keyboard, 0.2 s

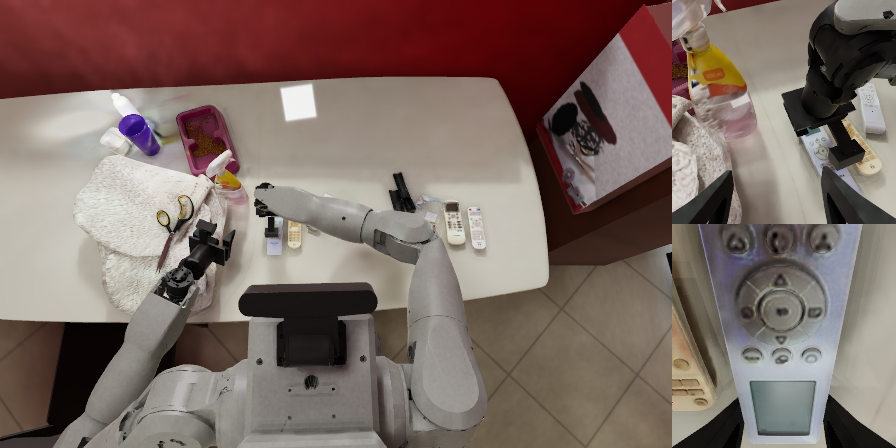R -187 1280 474, 1 99 17, -100 1 -1, 48. L -300 1073 335, 31 50 81, 94 0 -35, 55. Camera 1302, 1 95 31, 100 -1 0

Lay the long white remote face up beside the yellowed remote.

R> d1 f7 x45
